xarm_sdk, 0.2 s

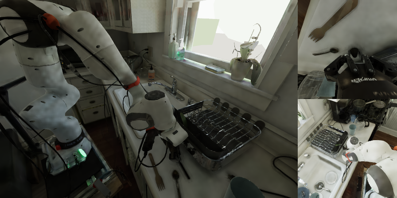R 321 -460 20, 19 -30 -94, 85 52 0, 33. Camera -3 -599 553, 58 60 -54, 72 -70 0
arm.set_servo_cartesian([320.6, -459.6, 19.7, 180.0, 20.8, 121.5])
arm.set_gripper_position(334)

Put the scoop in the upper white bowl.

arm.set_servo_cartesian([309.9, -424.6, 44.9, 180.0, 15.5, 118.7])
arm.set_gripper_position(3)
